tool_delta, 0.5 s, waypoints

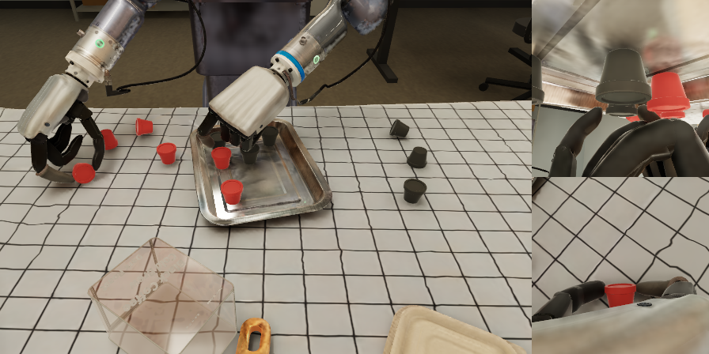R -270 347 448, 44 80 -40, -78 13 -62, 29, tips 1 96 117, -10 124 143, -23 81 103, -33 82 79, -50 83 72. L -75 334 533, -68 61 41, -52 0 -85, 34, tips 16 91 120, 37 120 141, 35 78 87, 45 82 71, 57 85 57. Camera 362, 0 62 79, 100 -1 0

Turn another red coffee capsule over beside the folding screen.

R520499473504499492481t500500500 L483491468501508506511t500499501i500502501
